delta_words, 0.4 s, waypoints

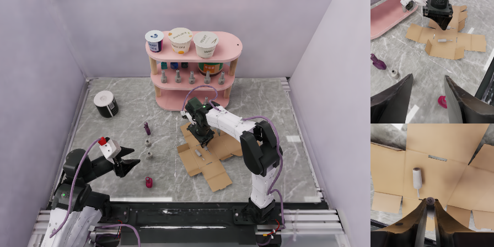R 74 898 474, -11 99 11, 79 2 62, 13. L -187 739 345, 80 16 57, 58 -1 -81, 47. Camera 966, 0 84 54, 100 0 0

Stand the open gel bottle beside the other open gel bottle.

R right 1 down 39 away 7 tipnear 6 cw 2 tipright 6 close 13 L down 1 tipaway 0 close 1
